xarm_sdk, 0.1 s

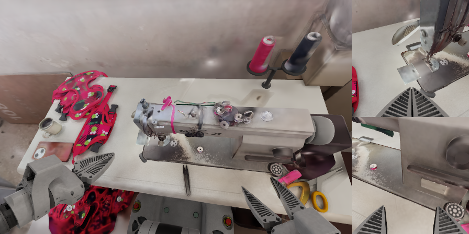R 413 -273 61, 69 30 -66, 41 -91 0, 78. L 443 179 111, 67 -33 -67, -45 -89 0, 0. Camera 355 -113 594, 44 18 -88, 13 -98 -14
right.set_servo_cartesian([412.7, -273.0, 61.4, 179.7, -48.6, 24.2])
right.set_gripper_position(554)
left.set_servo_cartesian([442.5, 178.9, 110.6, 179.9, -48.1, -26.5])
left.set_gripper_position(0)

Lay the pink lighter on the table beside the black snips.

right.set_servo_cartesian([415.8, -308.5, 58.1, 179.8, -49.6, 24.7])
right.set_gripper_position(592)
left.set_servo_cartesian([442.4, 178.7, 110.8, 179.9, -48.1, -26.5])
